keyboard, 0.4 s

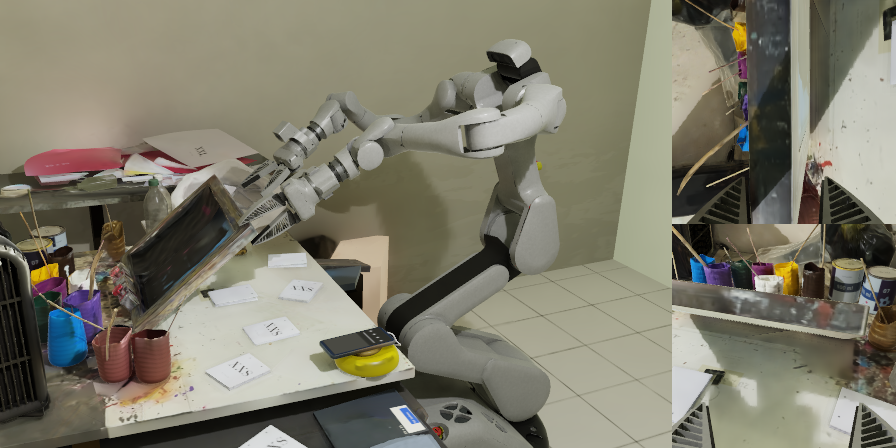R -237 598 1940, -68 54 -50, -59 0 81, 103. L -204 582 1549, -81 50 -30, 46 87 17, 51. Base. Camera 812, 0 34 94, 100 0 0

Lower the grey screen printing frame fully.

L> d30 f49 w11 j1 x1
